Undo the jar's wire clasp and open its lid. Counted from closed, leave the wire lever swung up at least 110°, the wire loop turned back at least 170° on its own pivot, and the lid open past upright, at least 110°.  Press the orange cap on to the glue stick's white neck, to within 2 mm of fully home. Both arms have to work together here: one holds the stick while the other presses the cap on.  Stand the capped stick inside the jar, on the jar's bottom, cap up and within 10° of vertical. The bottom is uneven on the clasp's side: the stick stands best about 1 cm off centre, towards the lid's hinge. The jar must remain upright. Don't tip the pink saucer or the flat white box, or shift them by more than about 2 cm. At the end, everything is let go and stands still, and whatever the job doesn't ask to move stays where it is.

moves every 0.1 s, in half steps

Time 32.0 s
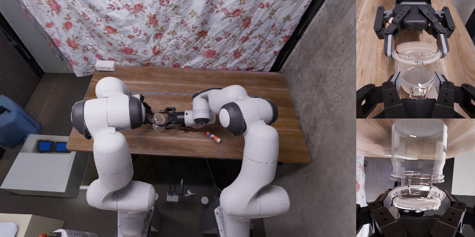C558 R473758412401513505496504400076e566652350 L467763413570571491489499401050e448634337

R497502499500498494490 L515498499502492499500
R497502499500498494514 L509496501502492499500
R497502499500498494509 L504496501502492499500
R500502500500498494509 L504496501502492499500
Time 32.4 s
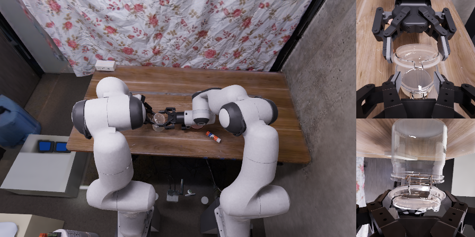C558 R473759412401515505496505400081e565652350 L468763413570571491488499401050e448634337

R500500500499500496507 L504496501502492499500
R529492499 L506496500502492499500
R561486498 L506494498502494499500
R558486497 L506492498
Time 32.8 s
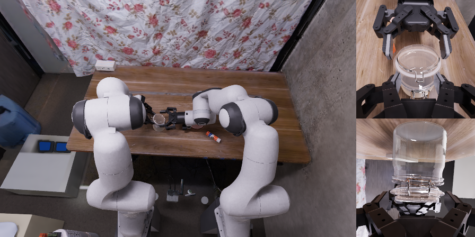C558 R475760413402516506495505400085e566651349 L468764413570571494492499400050e448634337

R575470491495498491500 L503492497
R583454484490498482500 L501492497
R570452483490496482500 L499494498
R571442480484498472500 L502490499
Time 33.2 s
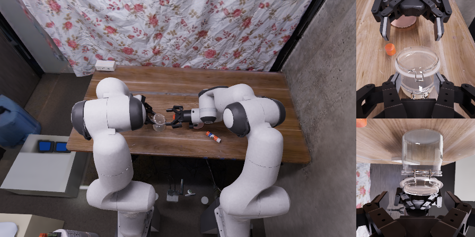C558 R485756414403522507493502400085e568645344 L469762413570571494492500400050e449633335

R573438478479500463500 L506484500
R580446473476502455467 L515476499
R587450469476504453467 L523470499
R593466462477506451468 L532466495
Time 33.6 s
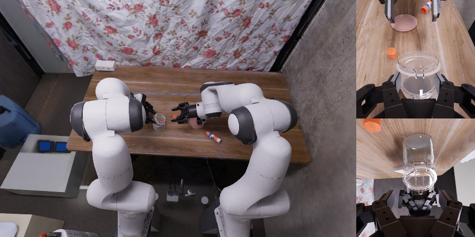C558 R495749413409542506491493401061e569635333 L471759413571571495493500400050e449631333

R597482457475508451483 L538466494
R598498454477510451500 L546472493
R600510453477512451500 L552478493
R599518456481516449500 L557490493
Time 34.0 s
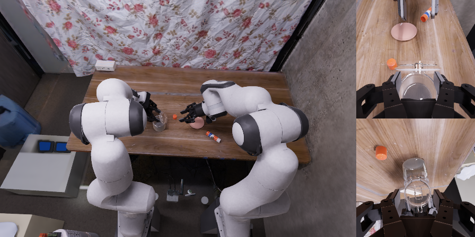C558 R509749409422563505482486403052e569628322 L478754413571571495493500400050e451629329

R596522459483518451500 L559498493
R594524460483518451500 L553506495
R593526458483520451500 L547514495
R594526460485520450500 L535514497
